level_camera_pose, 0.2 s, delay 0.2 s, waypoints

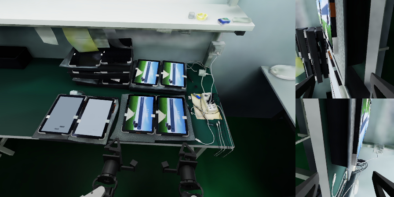R 171 667 220, 8 31 95, 1 -95 31, 75. L -131 661 238, 9 32 94, -5 95 -32, 76. Base. Head 0 52. Camera 723, 1 79 61, 100 -1 0
R543667305508531595501405531075 L467665310509532594495595468076 B500500500 E500500

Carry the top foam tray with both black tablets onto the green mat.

R544667304508531595502405530076 L467665308509532594495595468076
